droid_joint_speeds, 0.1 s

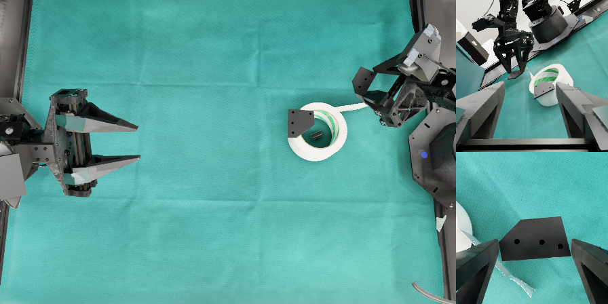R joints -38 -35 79 -6 2 6, 138 -276 78, 40 55 -73, 81 -58 1, 59. L joints -16 -30 73 -23 -45 51, -32 142 243, 0 -100 0, -83 0 -56, 40. Camera -156 11 814, 20 -2 -98, 2 -100 2

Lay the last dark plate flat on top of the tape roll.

[0.40, -0.02, -0.03, 0.12, 0.08, -0.12, 0.74, 0.00, 0.00, 0.00, 0.00, 0.00, 0.00, 0.45]
